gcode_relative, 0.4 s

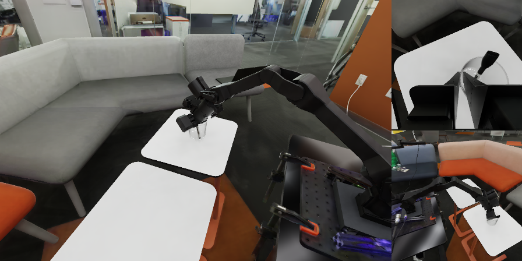R 584 -219 87, 51 -24 -82, -41 -91 2, 4. Camera 312 417 574, 29 -74 -60, -91 -40 6

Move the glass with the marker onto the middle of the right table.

G91 G1 X0.4 Y-1.2 Z-6.1 A0.0 B0.0 C0.0 S0.0
